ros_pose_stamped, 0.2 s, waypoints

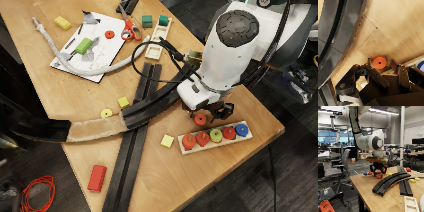R 505 120 17, 0 1 -100, -49 87 1, 53. Camera 781 219 606, -31 -33 -89, -71 70 -1
pose: {position: {x: 0.5054, y: 0.1197, z: 0.0169}, orientation: {x: -0.252, y: 0.968, z: 0.004, w: 0.001}}
gripper: {position: 0.0533}

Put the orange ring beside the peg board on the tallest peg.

pose: {position: {x: 0.5107, y: 0.1214, z: 0.0134}, orientation: {x: -0.252, y: 0.968, z: -0.002, w: -0.002}}
gripper: {position: 0.0138}
